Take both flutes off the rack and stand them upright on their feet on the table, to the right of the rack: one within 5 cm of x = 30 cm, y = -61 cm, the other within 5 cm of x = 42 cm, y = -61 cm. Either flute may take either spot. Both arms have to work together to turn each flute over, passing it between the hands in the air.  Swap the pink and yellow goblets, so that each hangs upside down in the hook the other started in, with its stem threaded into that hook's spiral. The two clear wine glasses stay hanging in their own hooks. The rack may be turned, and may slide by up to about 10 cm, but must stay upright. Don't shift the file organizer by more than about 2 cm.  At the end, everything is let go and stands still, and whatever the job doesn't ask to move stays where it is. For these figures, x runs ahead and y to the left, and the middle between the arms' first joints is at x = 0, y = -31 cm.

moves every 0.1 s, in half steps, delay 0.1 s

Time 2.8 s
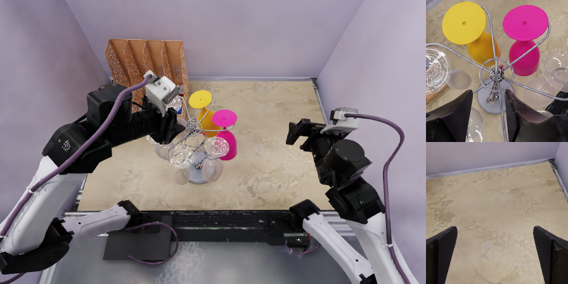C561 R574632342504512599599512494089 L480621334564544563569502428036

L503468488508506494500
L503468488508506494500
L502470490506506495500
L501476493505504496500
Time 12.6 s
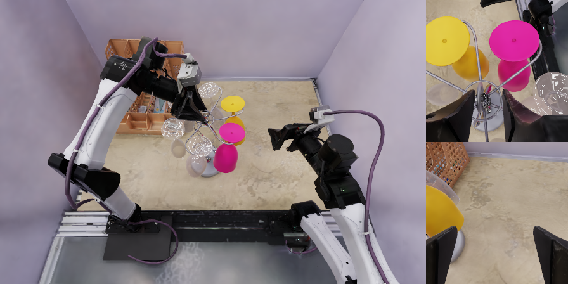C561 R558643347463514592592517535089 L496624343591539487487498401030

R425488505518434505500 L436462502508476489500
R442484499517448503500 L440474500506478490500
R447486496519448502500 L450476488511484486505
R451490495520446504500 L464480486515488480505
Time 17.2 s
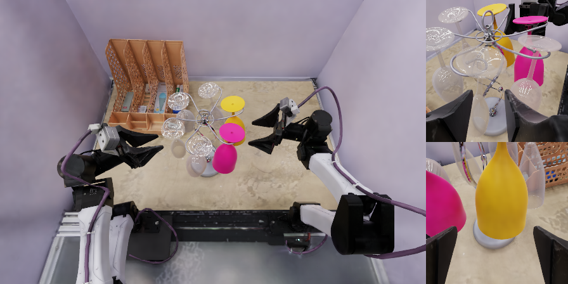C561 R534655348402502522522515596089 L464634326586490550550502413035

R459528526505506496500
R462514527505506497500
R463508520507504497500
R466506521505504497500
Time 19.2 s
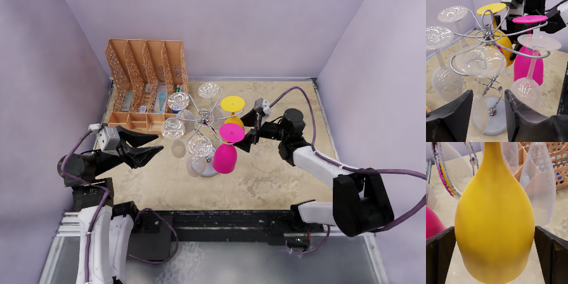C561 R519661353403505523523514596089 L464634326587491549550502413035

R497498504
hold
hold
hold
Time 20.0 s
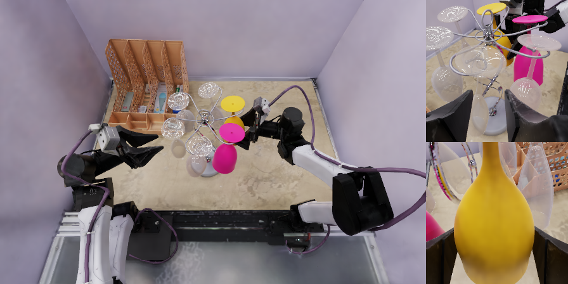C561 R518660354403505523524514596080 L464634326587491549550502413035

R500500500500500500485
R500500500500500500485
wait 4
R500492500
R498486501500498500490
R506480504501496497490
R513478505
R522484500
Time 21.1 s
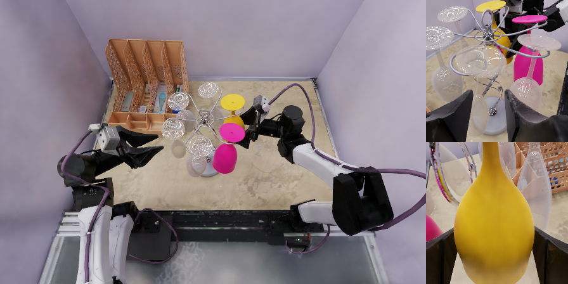C561 R518658354403505523523512596080 L464634326587491549550502413035

R527492496
R530494492499496498490
R528490489
R524488486503496501490
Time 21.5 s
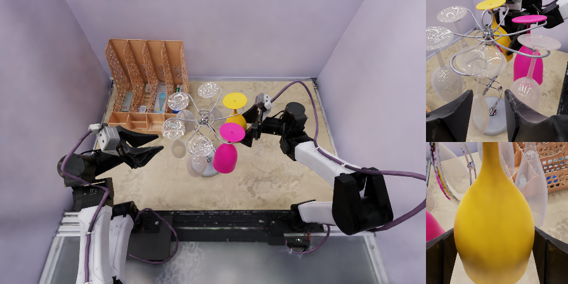C561 R520658355403506521522513597080 L464634326587491549550502413035

R521486483503494501490
R517486481503494501490
R516490477503492501490
R515488475504492500490
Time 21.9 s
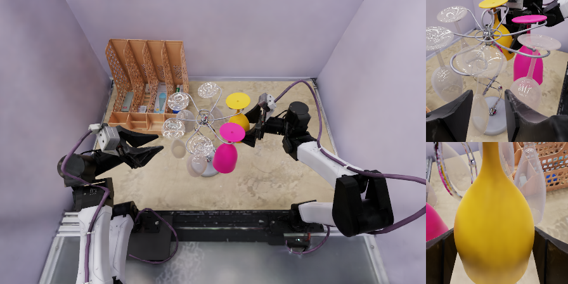C561 R522658354402506521521513597080 L464634326587491549550502413035

R512490474504492500490
R509492473504492500490
R504494471503492501490
R504496471502492499490
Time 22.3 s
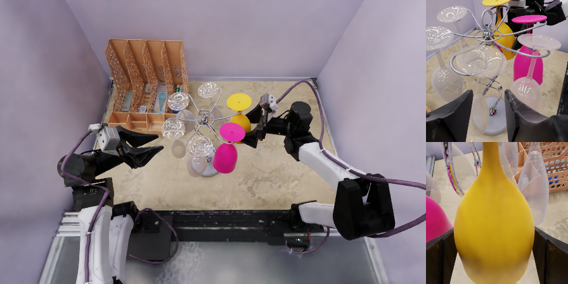C561 R523656353402506519519510598080 L464634326587491549550502413035

R501498471500492500490
R500500471500492500490
R498500472500492500490
R496500473500492500490
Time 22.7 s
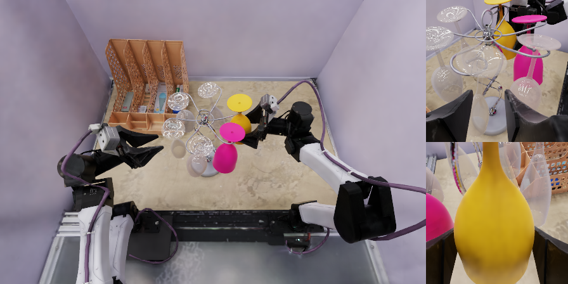C561 R523655352402506518518509598080 L464634326587491549550502413035

R493500472499492498490
R492500473499492498490
R492500475502492499490
R491496480502492499490
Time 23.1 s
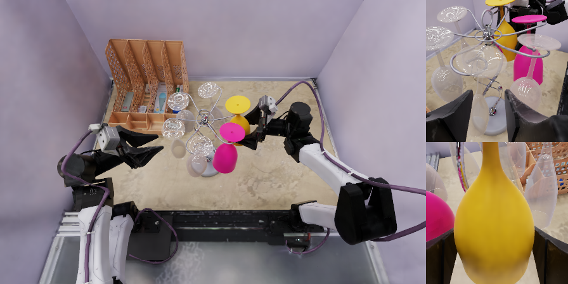C561 R522656350401507516516509598080 L464634326587491549550502413035

R490494485502492499490
R489492487502494499490
R489490492504494498490
R488490497504494498490
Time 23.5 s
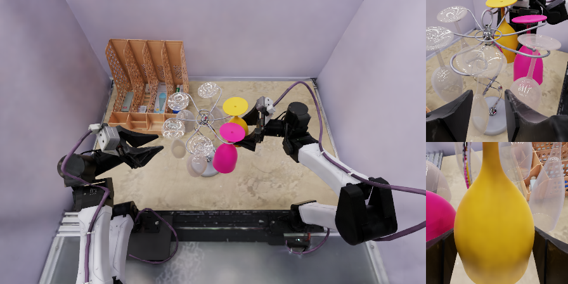C561 R520655349401507513513508599080 L464634326587491549550502413035

R487492500
R486496502502496499490
R485502501499496498490
R485502501499494498490
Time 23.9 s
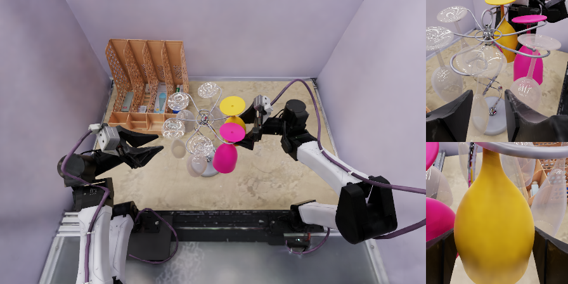C561 R518654349401507510511505599080 L464634326587491549550502413035

R483498501
R480498505501496497490
R479500508
R482502513499496498490
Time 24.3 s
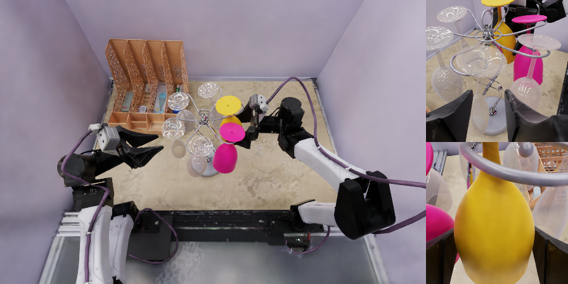C561 R515653349401508508508504600080 L464634326587491549550502413035

R484504519
R486504522
R487500524497498499490
R495496527499500498490
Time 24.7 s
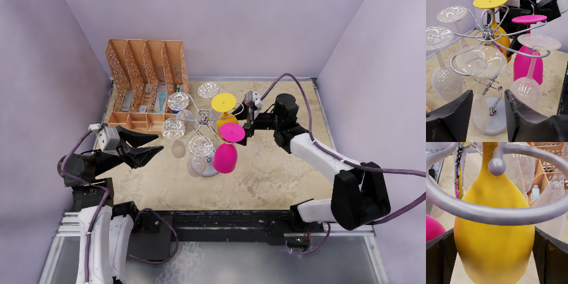C561 R512654353401509507507505600080 L464634326587491549550502413035

R503494530497502499490
R510496526
R517500525495502498490
R521498525495504498490
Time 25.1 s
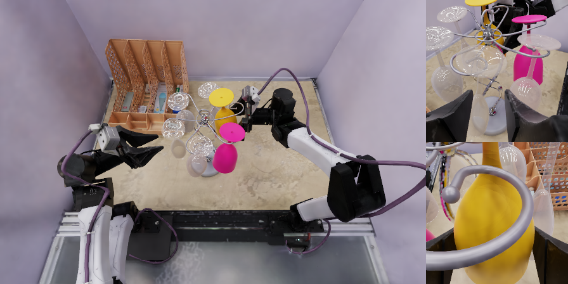C561 R511653357401509507508505600080 L464634326587491549550502413035

R525496524496504500490
R527498520
R528500518494502501490
R533502513494502501490
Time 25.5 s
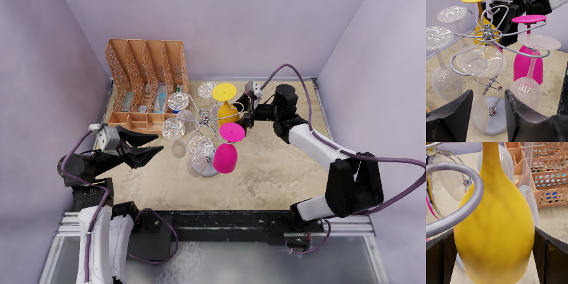C561 R513653361401510511512505599080 L464634326587491549550502413035

R537502507494500501490
R541504498495500503490
R542506491495500503490
R532506487
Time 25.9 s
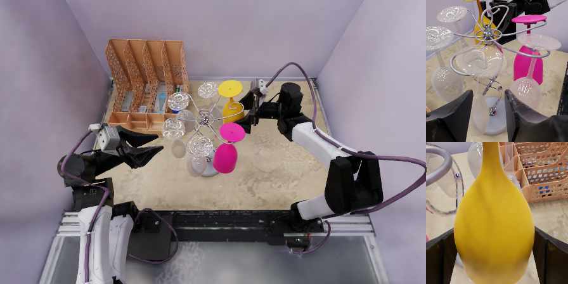C561 R518653365402510514515507599080 L464634326587491549550502413035

R528508480495498503490
R526510476495498503490
R528510475
R529506477497500504490
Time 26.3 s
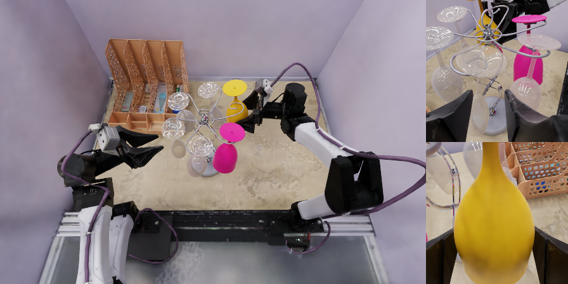C561 R522654365402510516517509598080 L464634326587491549550502413035

R526500476
R526502476
R527500478497498504490
R521502479
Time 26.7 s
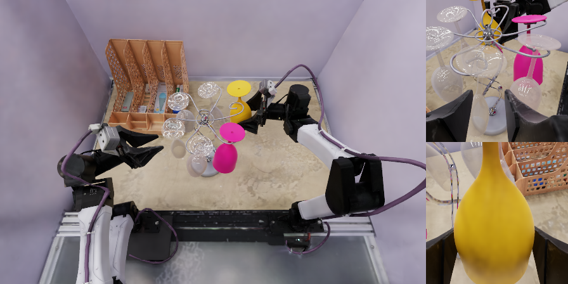C561 R525655365402509518519509598080 L464634326587491549550502413035

R516502477
R510502475
R508500476
R508500476
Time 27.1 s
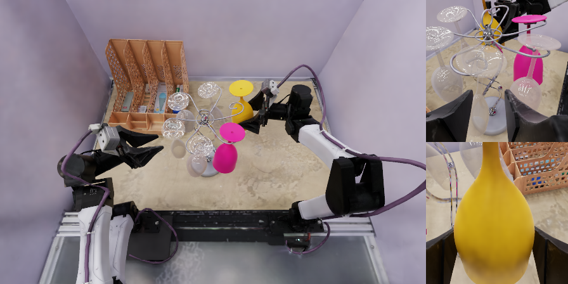C561 R526655366402509518519509598080 L464634326587491549550502413035

R508500476
R508500479
R503498488
R502500495
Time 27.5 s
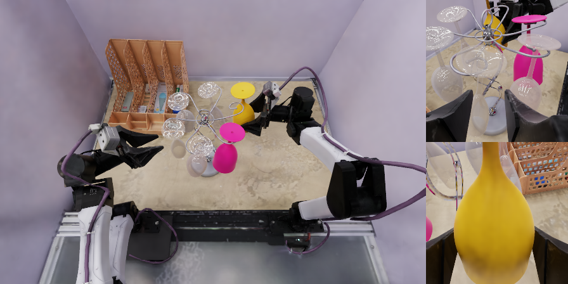C561 R527654363402508517518509598080 L464634326587491549550502413035

R500504500
R501504502
R501504502
R501504502
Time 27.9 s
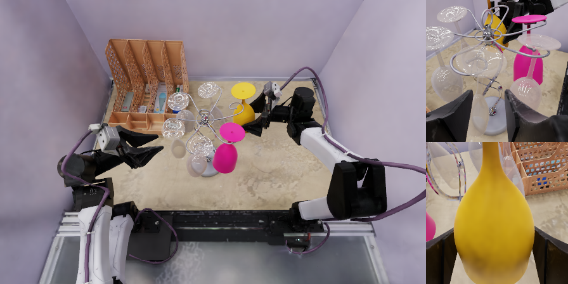C561 R527654362402508516517510598080 L464634326587491549550502413035

R501504502
R499504503
R499504503
R499504503
R499504503
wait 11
R519502502500504500490
R537504504499506503490
R551518524499508503490
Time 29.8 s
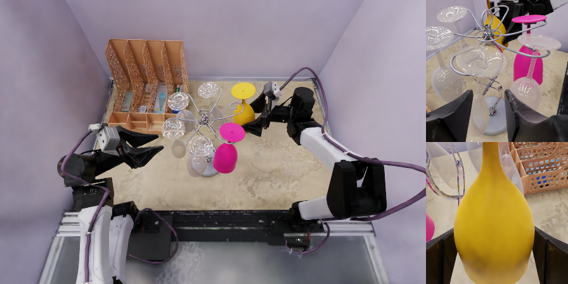C561 R528655363402508517518510598080 L464634326587491549550502413035

R556524542500508504490
R538520537
R515524546502500504490
R495518554505498502490
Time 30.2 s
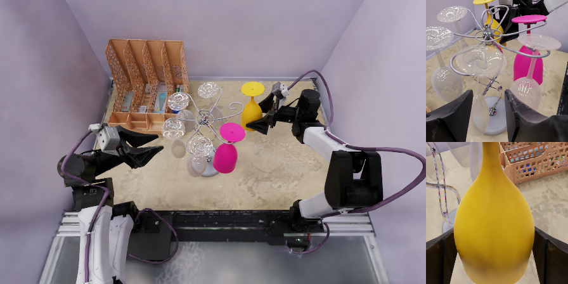C561 R536661370403508524525514596080 L464634326587491549550502413035

R485516567510498502490
R483514581512502501490
R481510586516504501490
R480508587518504500490
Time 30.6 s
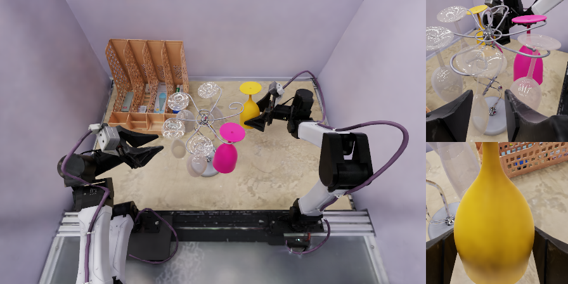C561 R536670379404508525526517595080 L464634326587491549550502413035

R479508590519506502490
R479512590519506502490
R478512588518508505490
R478512588518508505490
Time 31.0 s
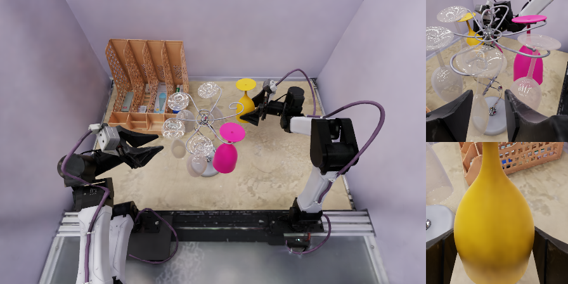C561 R533677391404507528529515595080 L464634326587491549550502413035

R478510588520510506490
R478508588520510506490
R478510588521510508490
R476514589521510508490
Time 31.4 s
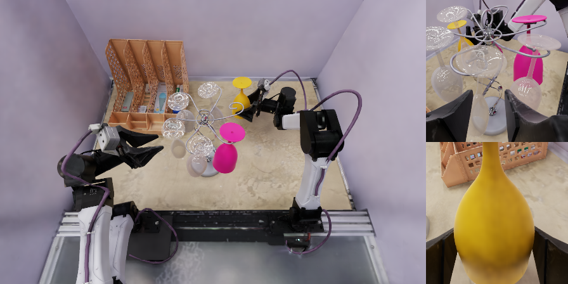C561 R531686402405505532532513594080 L464634326587491549550502413035

R477514586521510508490
R476518585520512510490
R476516580520512510490
R478512575521512512490
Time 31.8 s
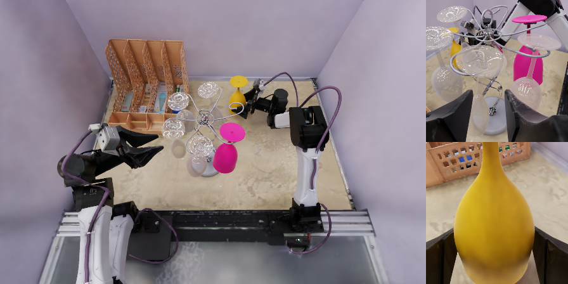C561 R528695414407501536536509593080 L464634326587491549550502413035

R483498557518510509490
R487494542517508507490
R489490532516506506490
R490492529518506505490
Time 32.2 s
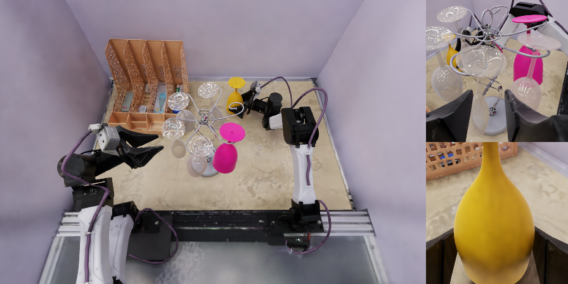C561 R527702420408497540540508591080 L464634326587491549550502413035

R490498525513504505490
R490494520511504504490
R492486520512502503490
R493486517510502502490
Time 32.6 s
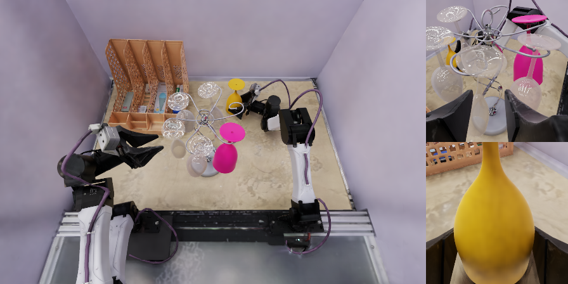C561 R526705422409495541541506591080 L464634326587491549550502413035

R492492515508502503490
R493498512508502503490
R493504512505502502490
R493502512
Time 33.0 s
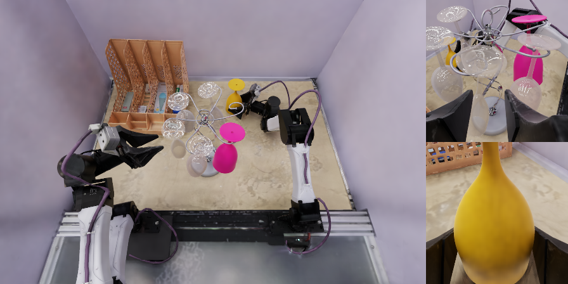C561 R526705422409493541541503591080 L464634326587491549550502413035

R492502511
R492502511
R492502511
R494500510
R494500510
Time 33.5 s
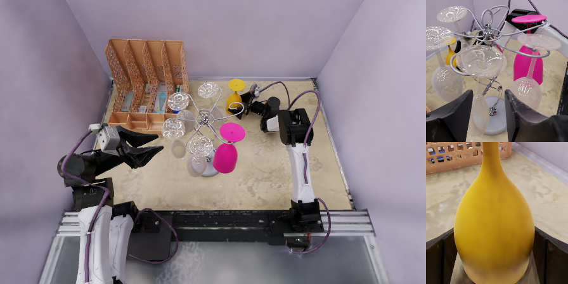C561 R526705423409492541541502591080 L464634326587491549550502413035

R493502508
R496500506
R497502504
hold
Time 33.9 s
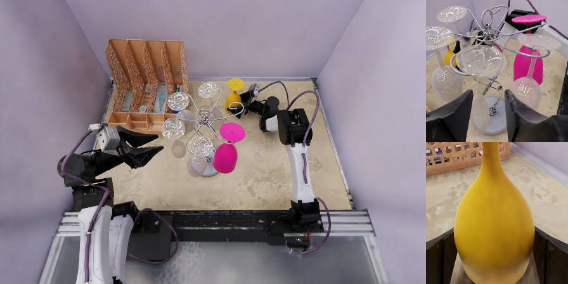C561 R525705424410492542542502591080 L464634326587491549550502413035

hold
hold
hold
R500502500500500500514
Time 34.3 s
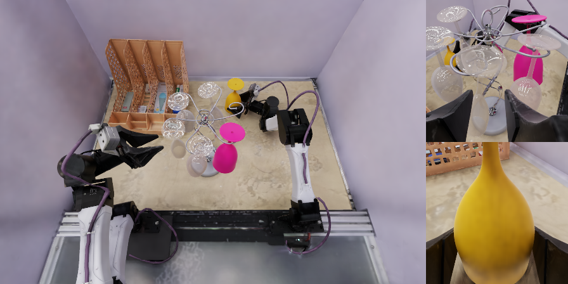C561 R525705424410492542542502591080 L464634326587491549550502413035

R500502500500500500510
R499502498500500500509
R500496500
R500488500
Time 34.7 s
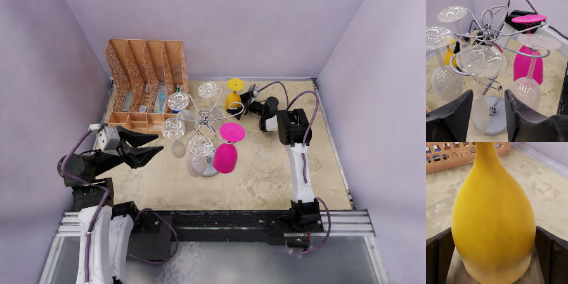C561 R525707424410494542542505591088 L464634326587491549550502413035

R500486500507500501500
R500486500507498501500
R508486503
R515488504
R525490501
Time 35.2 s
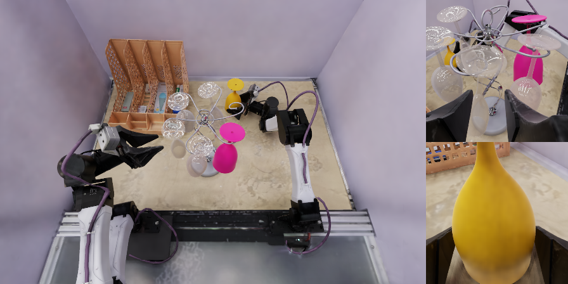C561 R525707424410493542542504591088 L464634326587491549550502413035

R534492497
R543494488
R554496483
R560498473
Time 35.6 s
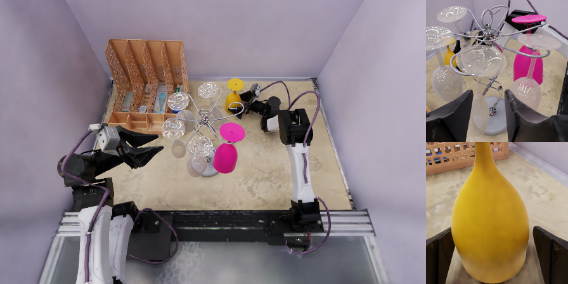C561 R528706424410492542542503591088 L464634326587491549550502413035

R565496465
R564476447498500496500
R559454434501502493500
R543440446504500494500
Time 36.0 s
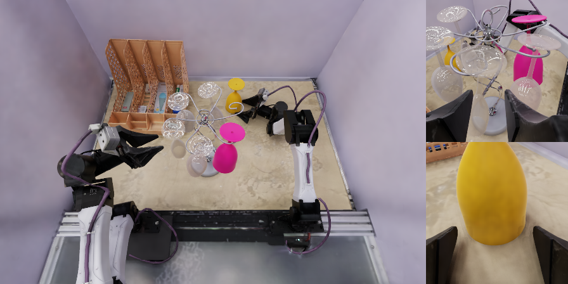C561 R537709419410494544543507590088 L464634326587491549550502413035

R528416433506504488500
R515406415503508483500
R514404385497512479500
R517388388500514478500
